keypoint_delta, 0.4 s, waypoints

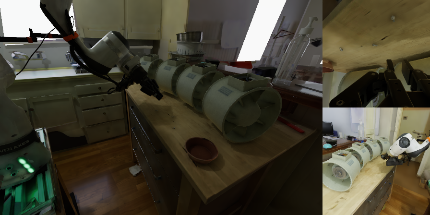R 0 241 589, 71 66 -23, 31 0 95, 21. Camera 321, 1 45 89, 100 -3 0

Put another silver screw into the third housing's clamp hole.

R488507496500505510495506502
